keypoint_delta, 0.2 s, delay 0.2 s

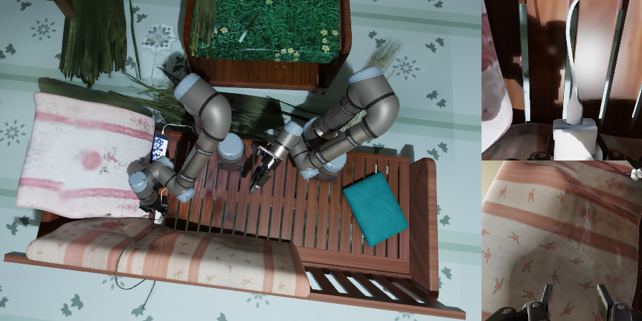R 46 1433 253, -57 29 -77, -17 87 45, 47. L -387 1658 173, 9 94 -33, 99 -11 -6, 38. Camera 1750, 0 97 25, 100 0 0

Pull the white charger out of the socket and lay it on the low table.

R500500500499504502501496498 L482500501488500510563494500
